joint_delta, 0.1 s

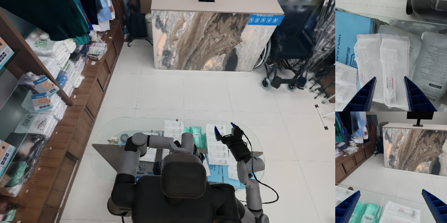R joints 10 -39 -30 -137 119 -49 84, 437 -315 235, 93 26 -24, 27 -96 1, 102. L joints -87 17 -74 -91 -97 -67 -10, 253 -170 36, -12 -33 -94, -19 93 -31, 45. Camera -83 31 1227, 53 0 -85, 3 -100 1

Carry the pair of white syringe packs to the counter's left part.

L505497496503495506502499
